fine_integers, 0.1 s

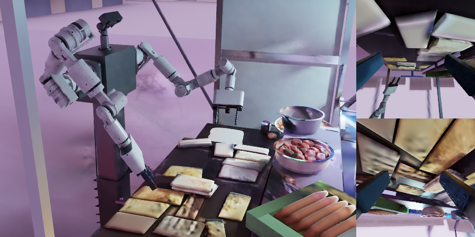R 457 -503 131, 43 25 -87, -50 86 0, 75. L 568 210 129, 11 -73 -67, 99 14 1, 94. Camera 990 -1678 847, -32 88 -34, 94 34 0
45733,-50309,13106,-6860,25423,1840,7543,56762,21038,12922,15909,18219,-6955,9359

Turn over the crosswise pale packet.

45741,-50291,13091,-6842,25438,1855,7429,56652,21432,14099,15891,18196,-6944,9399
